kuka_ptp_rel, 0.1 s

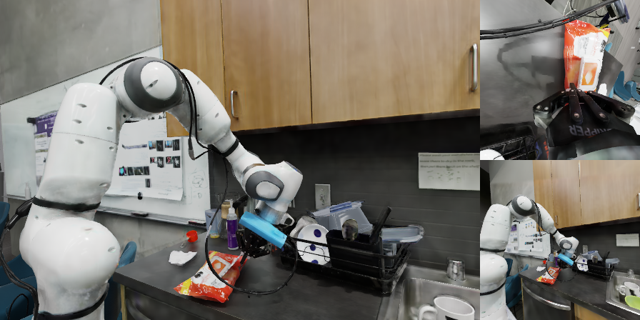R joints -5 12 -10 -123 31 116 -53, 495 -33 78, -14 48 -86, -28 82 50, 0. Camera -209 -536 429, 82 58 -3, 58 -82 -4

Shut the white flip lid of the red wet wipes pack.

PTP_REL {A1 0.41, A2 -0.93, A3 0.43, A4 -0.90, A5 0.20, A6 0.33, A7 0.69}
GRIP(0.0)
